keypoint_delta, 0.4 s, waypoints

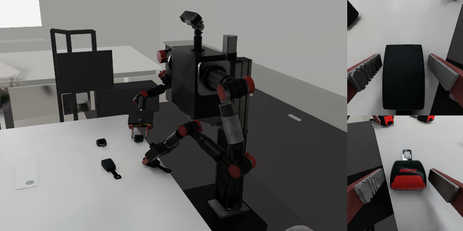R -190 832 1944, -4 58 -81, -100 0 5, 70. L -114 830 1650, -54 71 45, 65 1 76, 70. Base. Camera 855, 0 34 94, 100 0 0

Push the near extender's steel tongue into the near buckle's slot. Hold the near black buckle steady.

R498505499449500501550499496 L499503501467500463534502540 B500500500
